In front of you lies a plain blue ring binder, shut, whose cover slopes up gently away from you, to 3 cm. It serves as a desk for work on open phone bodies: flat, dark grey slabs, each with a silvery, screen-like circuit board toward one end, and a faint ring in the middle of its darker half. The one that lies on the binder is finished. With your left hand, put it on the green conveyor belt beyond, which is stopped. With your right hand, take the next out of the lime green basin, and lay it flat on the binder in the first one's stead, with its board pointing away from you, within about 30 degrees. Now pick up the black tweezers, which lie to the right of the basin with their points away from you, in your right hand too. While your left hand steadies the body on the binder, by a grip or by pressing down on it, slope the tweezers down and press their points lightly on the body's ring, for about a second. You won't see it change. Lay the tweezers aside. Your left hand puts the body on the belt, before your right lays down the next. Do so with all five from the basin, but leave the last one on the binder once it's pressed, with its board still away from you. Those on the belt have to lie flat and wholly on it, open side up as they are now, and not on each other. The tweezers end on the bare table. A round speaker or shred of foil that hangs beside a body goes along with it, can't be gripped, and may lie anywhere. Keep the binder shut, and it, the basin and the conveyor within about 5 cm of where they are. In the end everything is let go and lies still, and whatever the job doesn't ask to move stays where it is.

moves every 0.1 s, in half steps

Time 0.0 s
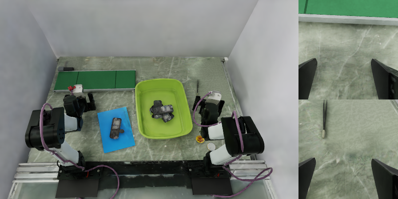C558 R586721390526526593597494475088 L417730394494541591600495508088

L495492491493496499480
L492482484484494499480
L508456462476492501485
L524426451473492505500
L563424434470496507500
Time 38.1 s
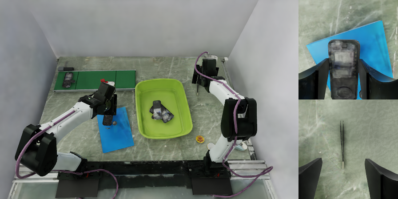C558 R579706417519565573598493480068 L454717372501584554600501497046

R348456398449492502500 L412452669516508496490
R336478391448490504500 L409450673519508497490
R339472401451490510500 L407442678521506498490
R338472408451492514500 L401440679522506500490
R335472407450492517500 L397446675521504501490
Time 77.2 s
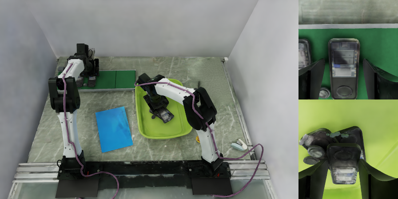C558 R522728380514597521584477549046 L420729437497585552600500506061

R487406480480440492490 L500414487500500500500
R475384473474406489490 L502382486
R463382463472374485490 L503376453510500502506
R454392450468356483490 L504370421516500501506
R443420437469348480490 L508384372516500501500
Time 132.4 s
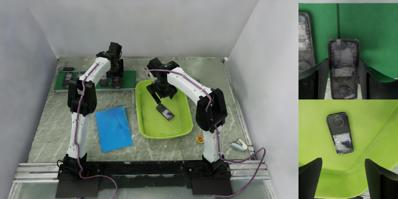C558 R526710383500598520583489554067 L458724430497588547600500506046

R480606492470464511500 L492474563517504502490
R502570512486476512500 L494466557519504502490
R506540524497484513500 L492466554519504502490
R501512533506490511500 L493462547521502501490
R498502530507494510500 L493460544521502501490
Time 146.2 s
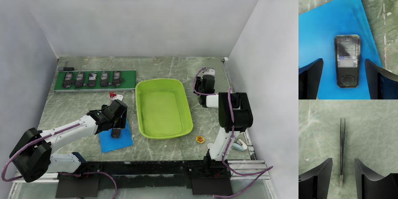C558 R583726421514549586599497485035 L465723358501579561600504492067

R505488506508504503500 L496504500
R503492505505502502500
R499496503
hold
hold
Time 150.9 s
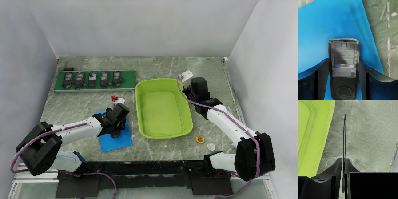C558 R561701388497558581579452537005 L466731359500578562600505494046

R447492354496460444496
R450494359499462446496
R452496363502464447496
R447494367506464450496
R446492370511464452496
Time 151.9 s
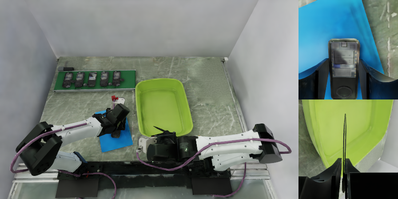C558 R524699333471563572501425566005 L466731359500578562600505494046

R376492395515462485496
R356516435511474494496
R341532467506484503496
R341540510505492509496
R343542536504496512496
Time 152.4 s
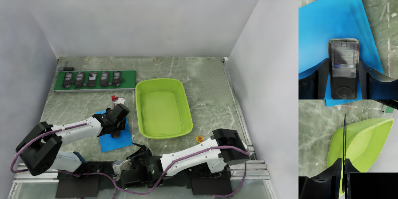C558 R496709318465564568477424560005 L466731359500578563600505494046

R373528554504500512496
R399516561504500512496
R427502551503500510496
R446494544505500509496
R459490535505502509496
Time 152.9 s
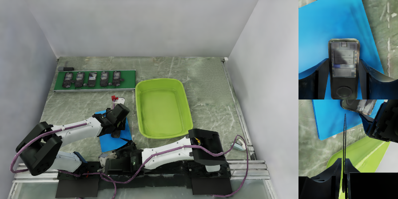C558 R483716327467564569476424560005 L466731359500578563600505494046

R467488528505502509496
R475488526505504509496
R481488524505504509496
R483484520503504510496
R484482517503504510496
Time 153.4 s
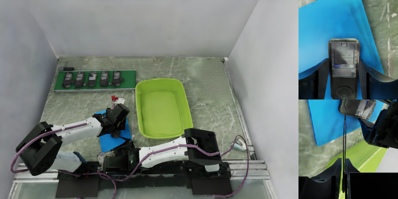C558 R481718329467564569475423559005 L466731359500578563600505494046

R485480515503504510496
R485480515503504510496
R485480515503504510496
R487480514503504510496
R489482513502504508496
R493488508503502505496
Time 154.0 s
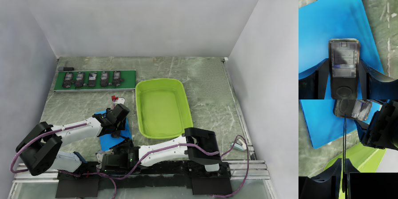C558 R480716331466563570478423560005 L466731359500578563600505494046

R496492505
R499494503
R501496502
R504496503
R503496501
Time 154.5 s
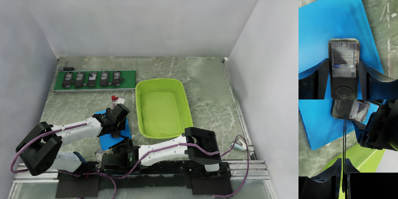C558 R479716331466563570479422559005 L466731359500578563600505494046

hold
hold
hold
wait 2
R492512506499500503496
R484526513500500504496
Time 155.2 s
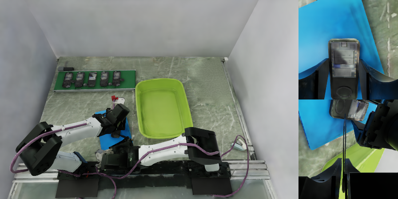C558 R479715331466562571480422559005 L466731359500578563600505494046

R486536512
R492546511
R502544508500500496496
R511540503499500494496
R513536504500500491496
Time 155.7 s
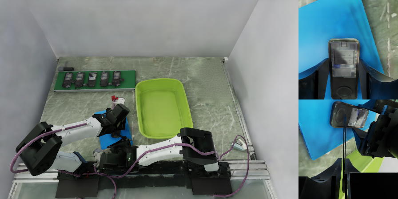C558 R476718332464560571482421558005 L466731359500578563600505494046

R515530503498500492496
R515528503499500494496
R515528503499500494496
R515528503499500494496
R515524503499500494496
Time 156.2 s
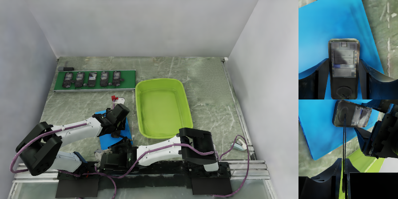C558 R477720333465561571481421558005 L466731359500578563600505494046

R510516502
R506512499
R506512499
R505510497
R505510497
R522486495499502494496
R538460491501506493496
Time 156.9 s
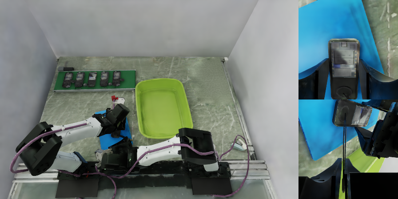C558 R477721333465560572482420558005 L466731359500578563600505494046

R576444463501508493496
R611424436503508494496
R638402422504506498496
R645384419503502505496
R643384458497508515496
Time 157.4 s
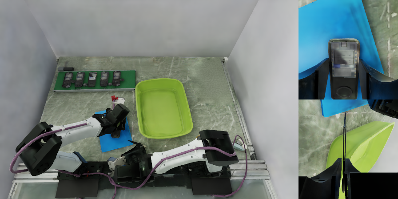C558 R496711322468563570477423559005 L466731359500578563600505494046

R644396495493516522496
R627426554487530531496
R608452591484538540496
R596472626484548544496 L501498502
R582482633485548550496 L501496502
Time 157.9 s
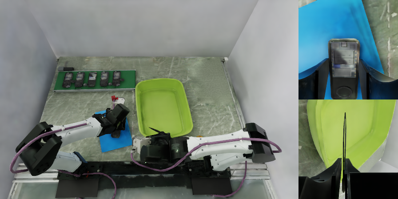C558 R521701336474564573506426567005 L466731359500578563600505494046

R569482633490544555496 L501496502
R561480635494540557496 L501496502
R559478641498540557496 L501496502
R556478644503538557496 L501496502
R552468649509538561496 L501496502500500500522
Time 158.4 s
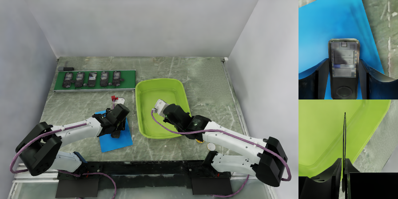C558 R541703361487563576547436561005 L466731359500578562600505494046

R550456654515538564496 L502496504500500500522
R551448660520538564496 L502496504500500500520
R554444666524540564496 L511492512
R555432672529540566496 L511492512
R555416681538542568496 L513492511
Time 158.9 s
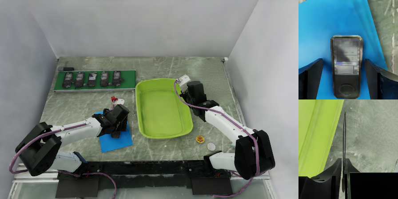C558 R563707390501562579583456534005 L465731358499580561600506494067

R561412684544544567496 L509468509504500498500
R567416686547546566496 L507444505502502499500
R570460666549552565496 L505416504501506497500
R572498648551558564496 L504396507502510495500
R541544596546548555496 L471398522503510494500
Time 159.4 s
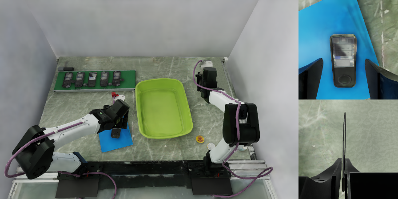C558 R582713416514554583598483495005 L467721358502581559600504491067

R511566555543538543496 L436412537505510497500
R486554530535522529496 L420442541505504502500
R478536527530510518496 L431458536505504504500
R476500541531502511496 L458468528507504505500
R476484544530498507496 L473470525509500504500
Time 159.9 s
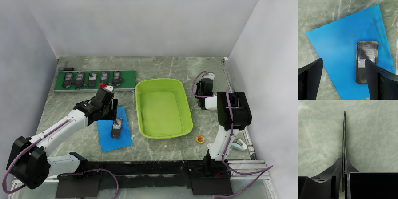C558 R584732417518552584598496481005 L454714363501582558600503494067

R477486534522498504496 L484474522511500503500
R477494525515496503496 L492474520512500501500
R479500515509496504496 L497474520512502501500
R480506508505496504496 L497474520512502501500
R480506506 L497474520513500500500
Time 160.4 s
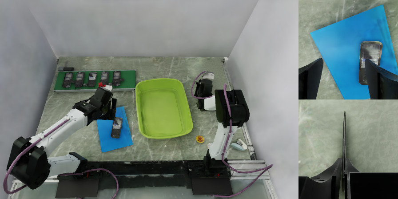C558 R584732421518545587598498480005 L453714363500582557600504494067

R479506502 L498474519513500500500
R480508501 L500476518512500498500
R480506501 L500478518511500499500
R480506501497496504522 L499484516509500500500
R480506501497496504522 L499490512506500499500
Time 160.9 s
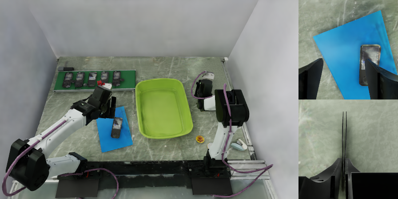C558 R584732421519545587598498480015 L453711365501579561600504493067

R480506501497498504520 L501498506
R479506499
R482506500
R488506499 L499504498
R495506498 L498504496
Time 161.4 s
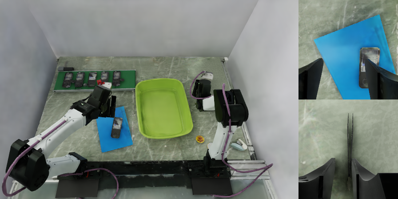C558 R582732421518545588598499480026 L453710366501578562600504493067

R494488492494494501500 L498504496
R493470486489492501500 L498504496
R505436470489490501525 L500504496
R519402459494492501525 L500504496
R535384464504496500518 L498504496
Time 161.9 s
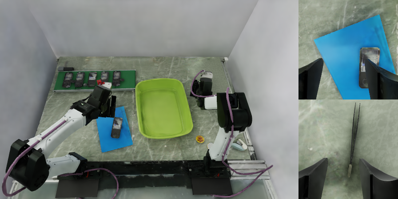C558 R580729416512554584599501486050 L453710366501578562600504493067

R551376476516502496500 L498504496
R554406488519508493500 L498504496
R550438492516510492500 L498504496
R537458497514508493500 L498504496
R533458503514508493500 L498504496
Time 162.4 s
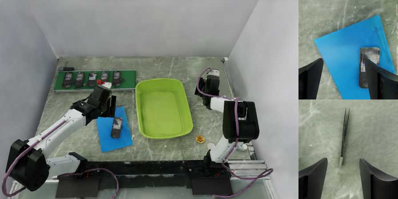C558 R584721413512553584599502484050 L453710366501578562600504493067

R531450509519506493500 L500504496
R531444511520506492500 L500506496
R530444514520506492500 L500506496
R530442514520506492500 L500504496
R525444514521506493500 L500504496
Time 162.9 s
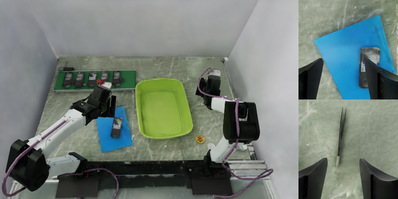C558 R586720412514553584599500484050 L453710366501578562600504493067

R516452514518504495500 L500504496
R509468513514504497500 L500504496
R506486511508502498500 L500504496
R504496507 L499504498
R504502503
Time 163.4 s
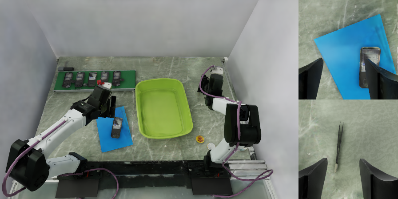C558 R587714414515546588598500483050 L452711366501578562600504493067

R502506499
R502508499
R499508498
R499508498
R499508498
R499508498
R499508498
R499508498
R499508498
R499508498
R499508498
R499506498
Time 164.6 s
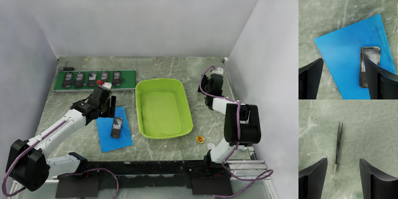C558 R588714414516546588598500482050 L452711366501578562600504493067

hold
hold
hold
hold
hold
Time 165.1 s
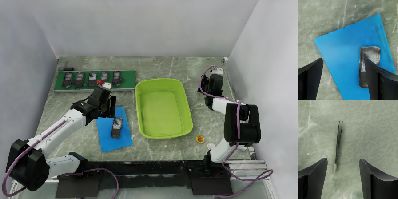C558 R588714414516546587598500482050 L453711366501578562600504493067

hold
hold
hold
hold
hold
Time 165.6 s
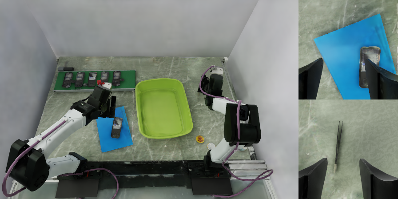C558 R588715414516546587598500482050 L453711366501578562600504493067

hold
hold
hold
hold
hold
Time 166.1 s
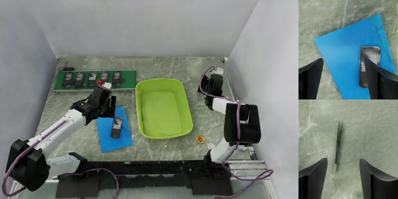C558 R588715414516546587598500482050 L453711366501578562600504493067

done
